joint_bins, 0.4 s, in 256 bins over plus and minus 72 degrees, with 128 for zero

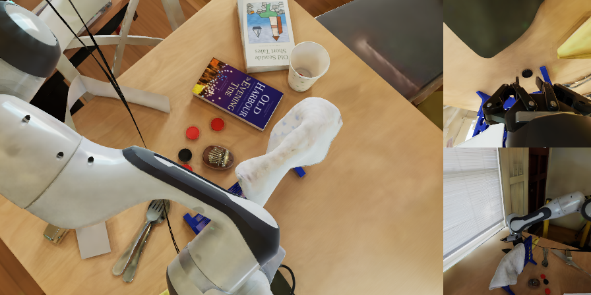R joints -19 70 24 -57 -8 102 -141, 673 1 33, -34 29 -89, -65 -76 0, 50. Camera 687 -45 941, -16 20 -97, 77 64 0

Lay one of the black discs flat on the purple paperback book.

128 129 128 129 128 128 128 145
